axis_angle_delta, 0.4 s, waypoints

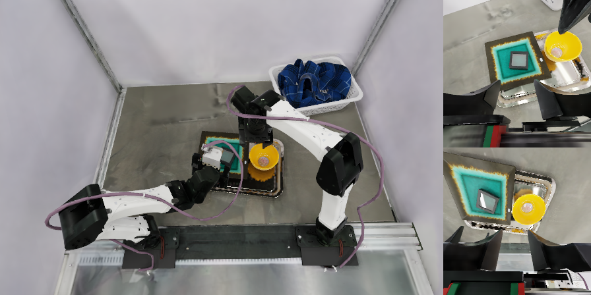R 292 -73 161, 27 0 -96, 1 -100 0, 59. L 231 71 105, 85 -30 -43, -35 -94 -3, 82. Camera -167 7 938, 50 4 -86, -1 -100 -5

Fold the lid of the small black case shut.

right position: -0.1 -0.9 1.1; rotation: -0.35 -0.94 -0.01 2.0; gripper: 6.0
left position: 0.1 -0.3 0.3; rotation: -0.91 -0.39 -0.13 1.1; gripper: 8.3
